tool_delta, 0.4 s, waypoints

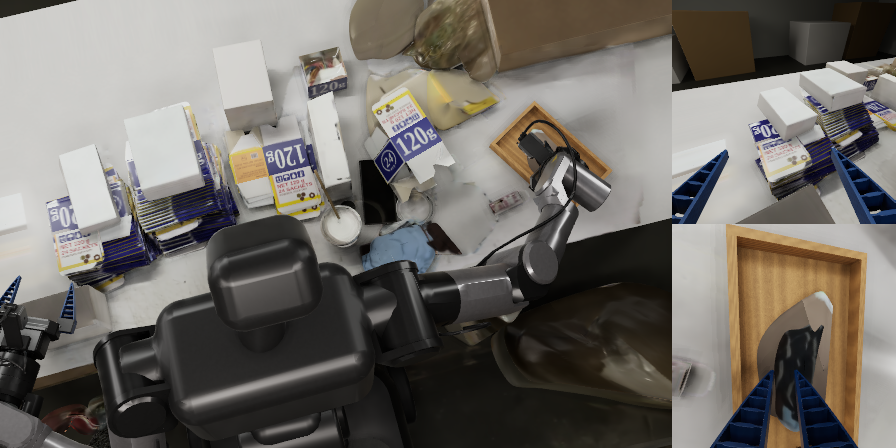R 483 1809 586, 5 92 39, 68 -32 67, 20. L -568 1610 281, 14 24 96, 99 -3 -14, 101. Camera 1844, 0 97 24, 100 0 0

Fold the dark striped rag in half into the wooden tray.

R508511451500500500515
